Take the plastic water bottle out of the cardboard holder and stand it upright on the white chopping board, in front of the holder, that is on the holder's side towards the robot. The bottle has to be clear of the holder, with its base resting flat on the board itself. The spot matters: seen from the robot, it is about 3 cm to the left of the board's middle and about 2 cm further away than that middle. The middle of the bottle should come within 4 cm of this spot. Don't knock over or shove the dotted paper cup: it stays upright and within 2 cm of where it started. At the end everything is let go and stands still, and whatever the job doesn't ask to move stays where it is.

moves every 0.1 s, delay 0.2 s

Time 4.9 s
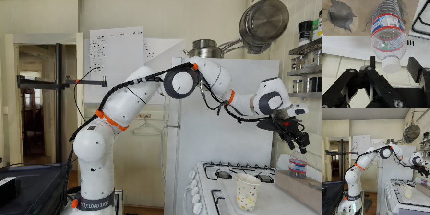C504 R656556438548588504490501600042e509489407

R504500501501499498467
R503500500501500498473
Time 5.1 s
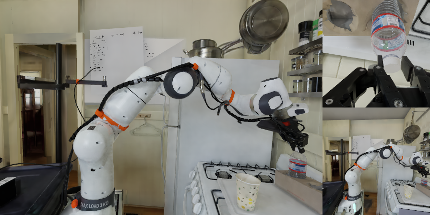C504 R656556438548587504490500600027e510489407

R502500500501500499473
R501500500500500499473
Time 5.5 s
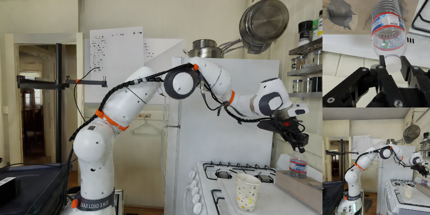C504 R657556438550587505490500599027e510489407

hold
hold
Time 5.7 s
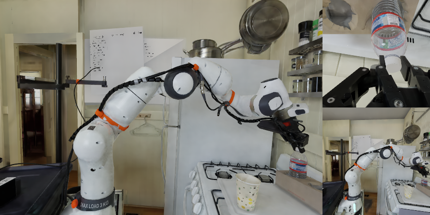C504 R657556439550587505490500599027e510489407

R497499499500500501490
R494498499500500502490
R492493500500500503490
R490488500500500504490
R489477500500500504490
R489466501500500504490
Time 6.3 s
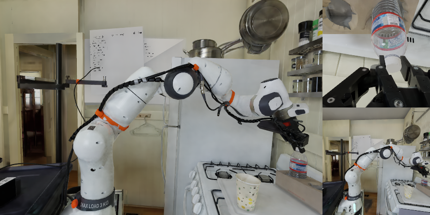C504 R657556438550587505490500599027e510489407

R490454502500500503490
R491447503500499503490
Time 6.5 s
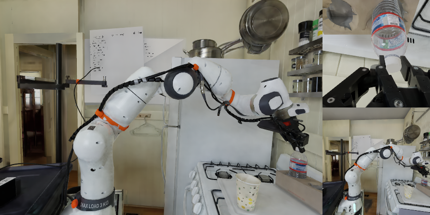C504 R657554438549587504490500600027e510489407

R490445504500499503490
R490446504501499503490
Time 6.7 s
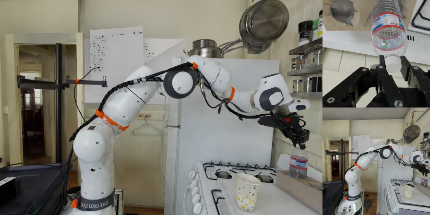C504 R657548438549587504491501600027e509488407

R488450503501498502490
R485455501501498501490
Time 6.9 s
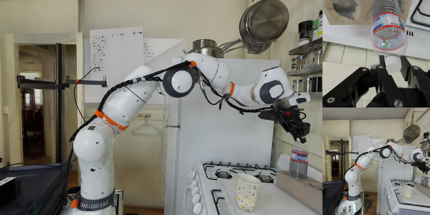C504 R657541438549587503491501600027e508488407

R481464500501498500490
R477471498502498500490
